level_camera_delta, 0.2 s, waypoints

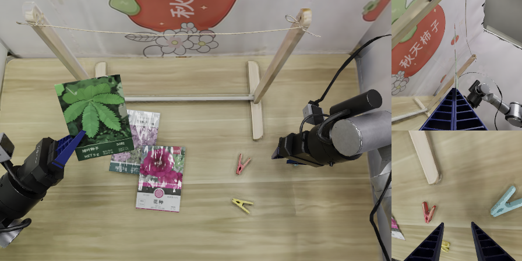R 216 896 124, -35 94 3, 92 34 -21, 44. L -225 684 146, 70 -38 60, 24 -67 -70, 2. Camera 954, 0 98 21, 100 0 0

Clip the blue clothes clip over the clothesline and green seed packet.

R554509514480529488504 L506460529513509495498
